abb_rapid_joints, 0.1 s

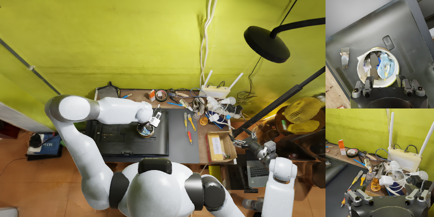R joints -131 49 110 123 51 -36 -56, 301 -435 277, 75 33 -58, 41 -91 2, 90. L joints -73 -72 113 -117 -58 32 38, 359 101 154, 4 9 -99, -90 44 0, 52. Camera 8 -16 1235, 41 -1 -91, 1 -100 1
T_ROB_R: MoveAbsJ [-130.6,49.4,109.9,122.9,50.6,-35.5,-55.9], vmax, fine, tool0;
T_ROB_R: g_MoveTo 89.8;
T_ROB_L: MoveAbsJ [-72.7,-72.5,113.3,-117.4,-58.0,32.4,38.0], vmax, fine, tool0;
T_ROB_L: g_MoveTo 51.8;

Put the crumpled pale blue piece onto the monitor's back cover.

T_ROB_L: MoveAbsJ [-73.2,-72.4,114.0,-117.7,-53.9,28.3,38.9], vmax, fine, tool0;
T_ROB_L: g_MoveTo 76.3;
